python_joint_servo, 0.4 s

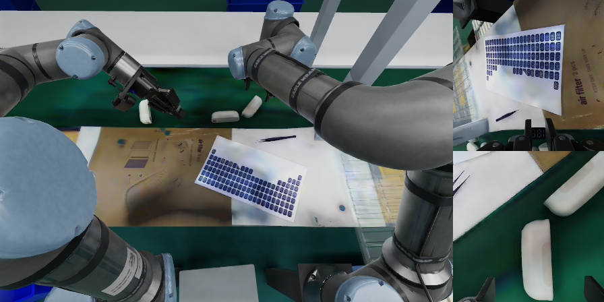R joints -67 -126 -80 -68 98 -120, 663 -126 76, -12 9 -99, 60 80 0, 88. L joints -75 -105 -100 -95 54 224, 499 134 185, -25 -67 -70, 25 66 -71, 18. Camera 88 -10 774, 43 0 -90, 0 -100 0
right.servo_j([-1.163, -2.194, -1.401, -1.192, 1.705, -2.096])
right.gripper.move(0.088)
left.servo_j([-1.316, -1.825, -1.748, -1.661, 0.948, 3.913])
left.gripper.move(0.018)

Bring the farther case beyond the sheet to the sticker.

right.servo_j([-1.165, -2.228, -1.379, -1.192, 1.706, -2.125])
left.gripper.move(0.008)
